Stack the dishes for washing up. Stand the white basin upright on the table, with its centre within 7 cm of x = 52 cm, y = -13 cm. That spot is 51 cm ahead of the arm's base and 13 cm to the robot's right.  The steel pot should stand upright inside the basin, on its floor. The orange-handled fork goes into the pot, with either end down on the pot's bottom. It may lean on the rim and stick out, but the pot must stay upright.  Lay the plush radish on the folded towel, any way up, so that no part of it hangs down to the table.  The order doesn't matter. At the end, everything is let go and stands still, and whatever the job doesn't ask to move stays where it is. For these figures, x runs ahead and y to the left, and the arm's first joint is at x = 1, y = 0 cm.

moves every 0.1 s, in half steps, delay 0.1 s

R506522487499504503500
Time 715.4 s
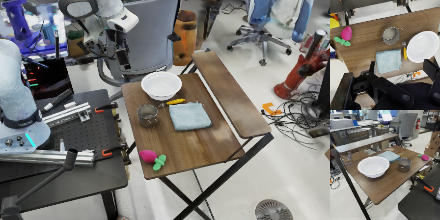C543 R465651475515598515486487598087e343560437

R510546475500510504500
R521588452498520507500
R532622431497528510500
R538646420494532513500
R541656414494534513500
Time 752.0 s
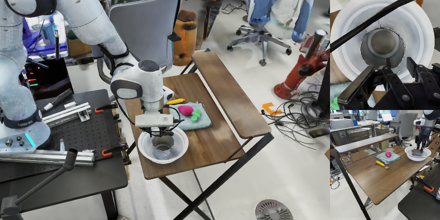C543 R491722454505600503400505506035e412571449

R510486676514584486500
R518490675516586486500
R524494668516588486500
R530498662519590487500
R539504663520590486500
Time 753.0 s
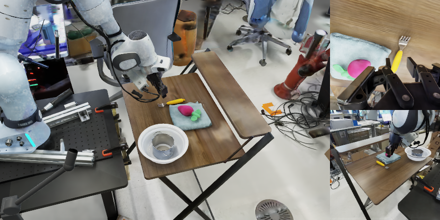C543 R497724517528595512455502589035e411579479

R532526535507530495500
R527510516503518497500
R522496507501510497500
R515490507501506497500
R512488508
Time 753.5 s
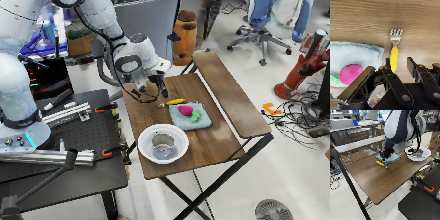C543 R500729520531594512464500593035e413585485

R507490508
R505492507
R502496506
hold
hold
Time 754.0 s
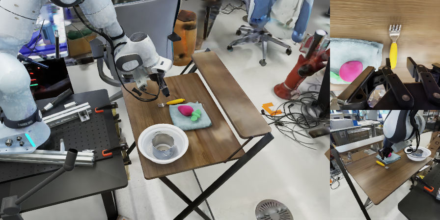C543 R501727522532594512466500594035e413585486

hold
hold
hold
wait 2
R513520506
R528536511
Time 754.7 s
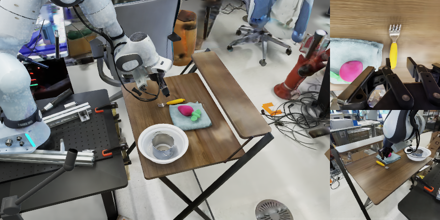C543 R501728522532594512467500594035e414587487

R542560516500496500500
R554580518
R549582516
R539576513
R528562513
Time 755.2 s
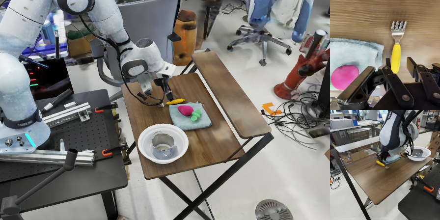C543 R507739523531594510466501594035e419595490

R519548512
R515528512
R512514510503496497500
R512502508503496497500
R509498507503496497500
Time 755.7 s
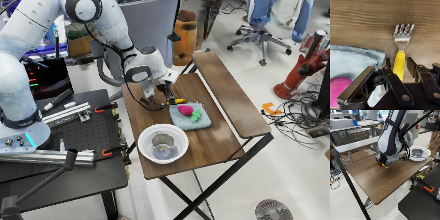C543 R508745524530595510466501594035e422601491

R508498505503496497500
R506498504
R505500502503498497465
R504500500503498497465
R502502499501498497468
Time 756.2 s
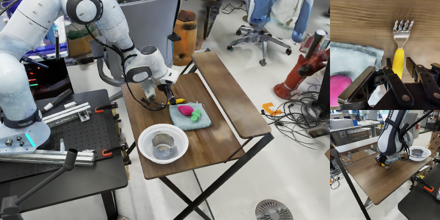C543 R509745525531594512465500594022e423601490

R500502500500498500478
R497502499500500500480
R497502499500500500480
R497472499500500500480
R497440499
R497394499
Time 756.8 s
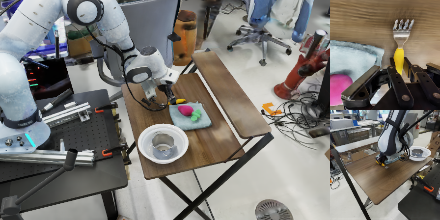C543 R510744525532594513465500594020e423599489

R492352496
R482358492
R471378490496502508490
R465422487496502508490
R464460483496504508490
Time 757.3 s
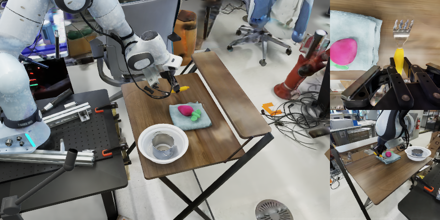C543 R513723527534593514463500593020e417590487

R468484484496504508490
R473492484496506508490
R476492488498506505490
R479488491498506505490
R481488494500504504490
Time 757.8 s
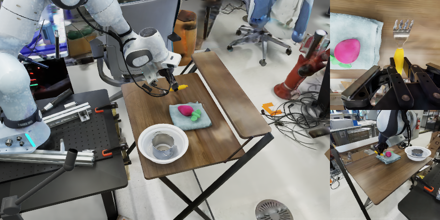C543 R511723525533594512464501593020e414587486

R487488499
R493490498
R497494497
hold
hold
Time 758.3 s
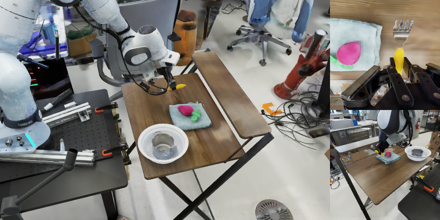C543 R509721525532594512465500594020e413585486

R503504501
R503504503
R503504503
R503504503
R503504503
R503504503
R503504503
R503504503
R503504503
R503502503
R505502502
R505500502
R505500502
R505500502
R501480485498500507490
R498462465495500515490
R486436422488500530490
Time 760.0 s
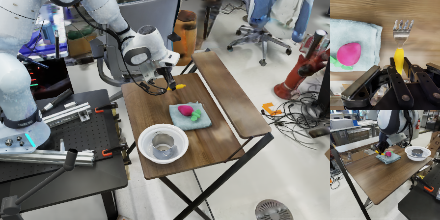C543 R509721524530595511464500593020e412583484

R478410384484500542490
R467412352482502549490
R458424336483502553490
R453452328483500553490
R451474326483498553490
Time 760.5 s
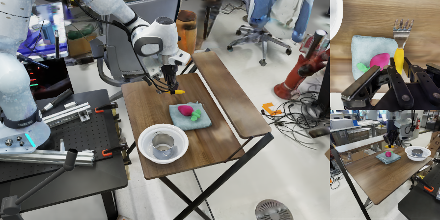C543 R506710498502600499466501594020e411577476

R452488330483496553490
R456492335483496553490
R461494337483496553490
R466498338483496553490
R472506348483496553490
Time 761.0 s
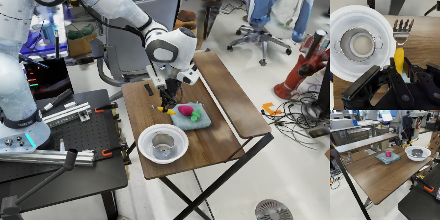C543 R497708465469594488466501594020e417579468

R477514357485496551490
R491544395489496538490
R501568427493496528490
R509592467496496518490
R512604493498496511490
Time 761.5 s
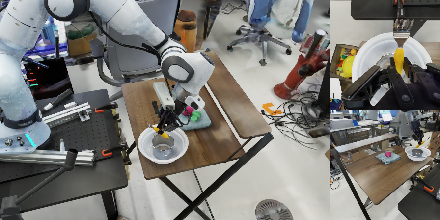C543 R494716443450584481466502594020e428590466

R514592510503496508490
R516578515505498502490
R516558515506500500490
R514544514508502499490
R511524513508502499490
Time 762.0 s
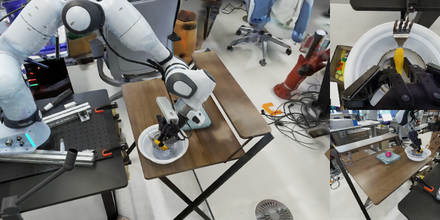C543 R494731443447582476463503593020e435601468

R511514513508504499490
R509506514510504498490
R507504514510504498490
R504504516508502499490
R504504516508502499490
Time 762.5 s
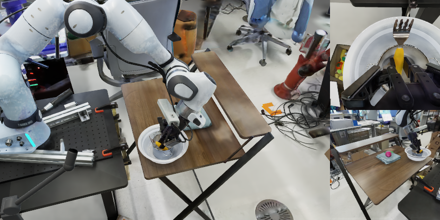C543 R495732443447582477464503593020e436603467

R503504514508502499490
R502504510506500500490
R501502504
hold
hold
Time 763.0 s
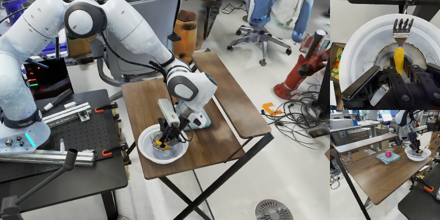C543 R496732444447583480464500593020e436603467

hold
hold
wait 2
R498500501500500500520
R498500501500500500520
R497500499500500500520
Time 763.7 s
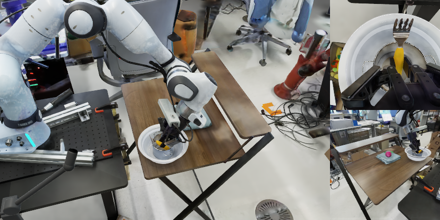C543 R496732445447583480464499593026e436603467

R499500498500500500513
R511474500
R525450504
R535400508504502488540
R538354511508502476540
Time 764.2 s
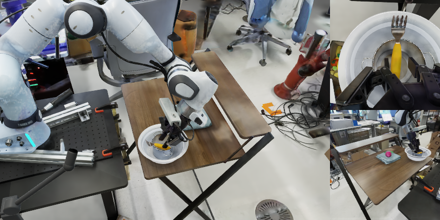C543 R499730446450584481464500593041e434599466

R522326507513502461540
R503316503519502448535
R477352500517500455526
R454390502515498467516
R448440502508498482506
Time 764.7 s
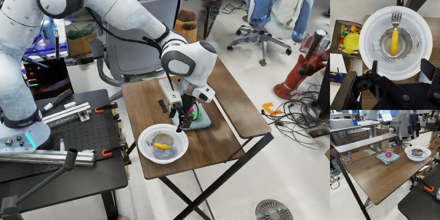C543 R508702447474596491466499594087e423582462

R455476500503498490500
R465496498
R475502495
R481500494496496500500
R483496495
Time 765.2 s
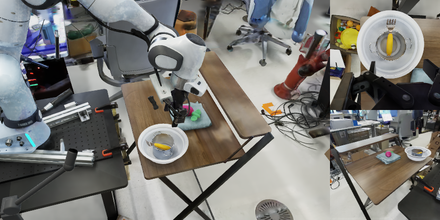C543 R504700447477597494466498594086e415575459

R487492494
R490490495
R494492496
R497494497
hold
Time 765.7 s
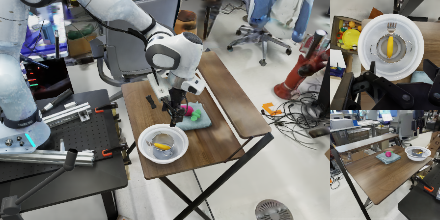C543 R502699447478597492464500593086e414573459

hold
R503504501
R503504501
R503504501
R504504500
R504504500
R504504500
R504504500
R503504501
R503502501
R503502501
hold
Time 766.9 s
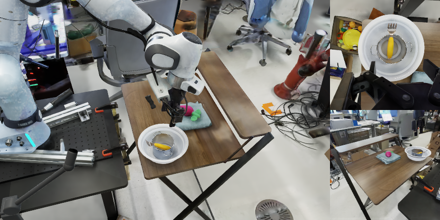C543 R502699447478597492464500593086e413573459

hold
hold
R504498500
R504498500
hold
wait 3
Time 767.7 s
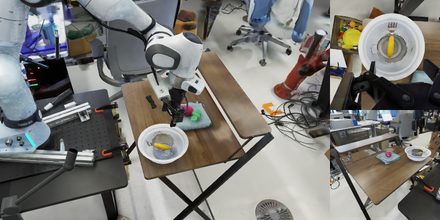C543 R503699447478597492464500593086e414573459

hold
hold
hold
hold
hold
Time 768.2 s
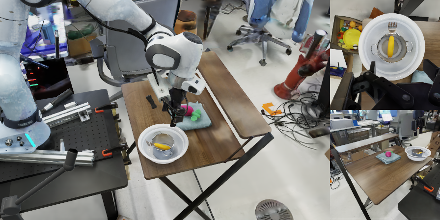C543 R503699447478597492465500593086e414574459

done
